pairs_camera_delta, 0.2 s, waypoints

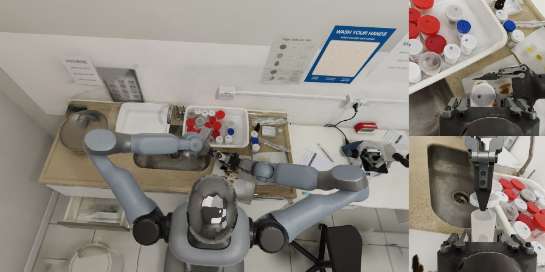R 87 114 1316, -65 -18 74, 35 -93 9, 37. L 68 99 1250, 41 24 88, 79 40 -47, 43. Camera 1268, 1 -48 -88

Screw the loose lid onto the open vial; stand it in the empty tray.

R: position x=-1 y=+1 z=+1 rotation rx=-0.1 ry=+0.1 rz=-0.1 grip=-18 | L: position x=+2 y=+1 z=+4 rotation rx=+0.0 ry=+0.0 rz=+0.0 grip=-20
